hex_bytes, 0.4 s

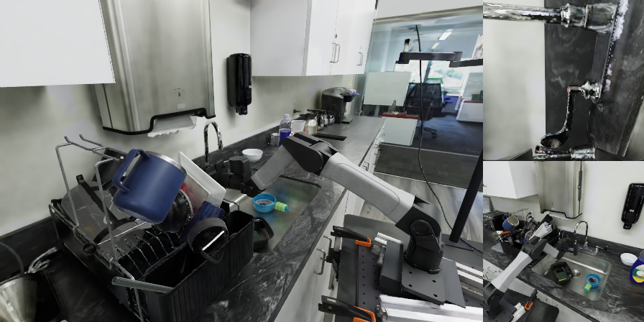R -177 390 816, -84 11 53, 12 99 -3, 74. Camera 620, 0 35 94, 100 1 0

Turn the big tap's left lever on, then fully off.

7E77F186382A80D8D8001
